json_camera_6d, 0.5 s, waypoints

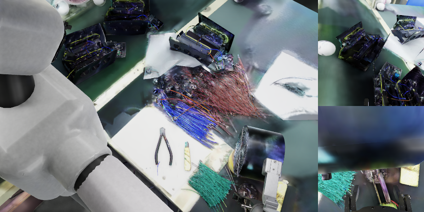R 281 288 877, 12 10 99, 94 30 -14, 69. L -368 -321 1135, 72 5 70, 53 61 -59, 30. Camera 973, 0 -49 -87
{"right": {"position": [0.281, 0.288, 0.877], "rotation": [0.312, -0.948, 0.058, 0.943, 0.301, -0.142], "gripper": 0.069}, "left": {"position": [-0.368, -0.321, 1.135], "rotation": [0.458, -0.789, -0.410, 0.528, 0.612, -0.589], "gripper": 0.030}}

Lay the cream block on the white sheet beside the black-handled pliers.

{"right": {"position": [0.380, 0.304, 0.885], "rotation": [0.421, -0.900, 0.113, 0.894, 0.390, -0.222], "gripper": 0.070}, "left": {"position": [-0.368, -0.322, 1.135], "rotation": [0.461, -0.784, -0.415, 0.525, 0.618, -0.585], "gripper": 0.030}}
